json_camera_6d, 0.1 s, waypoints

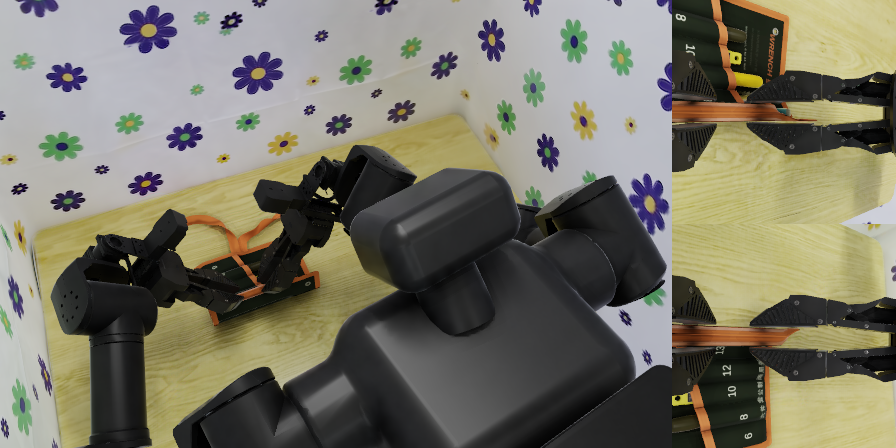R -121 104 1183, -49 74 47, -40 -66 63, 21. L -184 127 1167, 66 28 70, 40 66 -63, 21. Camera 1108, 0 -59 -81
{"right": {"position": [-0.121, 0.104, 1.183], "rotation": [-0.777, -0.126, -0.617, -0.396, -0.664, 0.635], "gripper": 0.021}, "left": {"position": [-0.184, 0.127, 1.167], "rotation": [0.639, -0.696, -0.328, 0.397, 0.664, -0.634], "gripper": 0.021}}

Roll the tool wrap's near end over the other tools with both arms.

{"right": {"position": [-0.131, 0.081, 1.194], "rotation": [-0.843, -0.223, -0.490, -0.355, -0.453, 0.818], "gripper": 0.011}, "left": {"position": [-0.194, 0.103, 1.178], "rotation": [0.565, -0.803, -0.190, 0.371, 0.452, -0.811], "gripper": 0.012}}
